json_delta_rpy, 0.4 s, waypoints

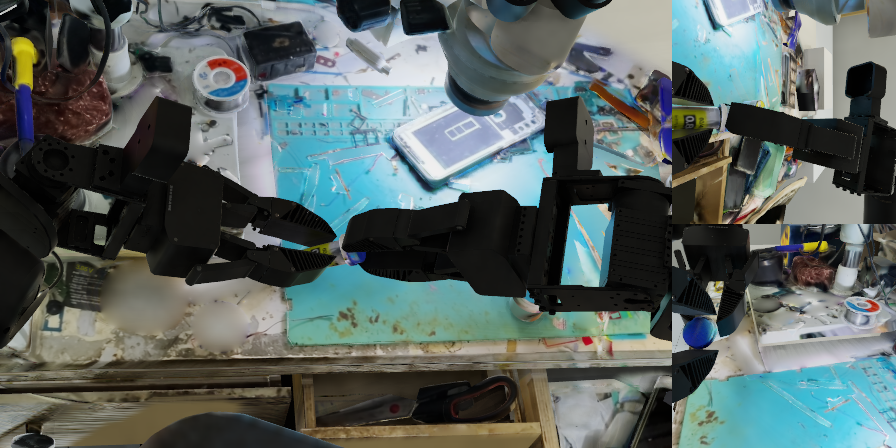R 472 4 118, 4 83 -56, 13 -56 -82, 29. L 464 42 103, 26 -92 -29, -96 -27 0, 19. Camera 0 10 872, 54 3 -84, 26 -96 14

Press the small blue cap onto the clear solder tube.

{"right": {"position": {"x": -6.3, "y": -9.6, "z": 11.9}, "rotation": {"roll": 0.8, "pitch": 1.0, "yaw": 1.3}, "grip": 0.46}, "left": {"position": {"x": -6.6, "y": -11.7, "z": 11.1}, "rotation": {"roll": -1.5, "pitch": -0.6, "yaw": -1.6}, "grip": 0.00}}
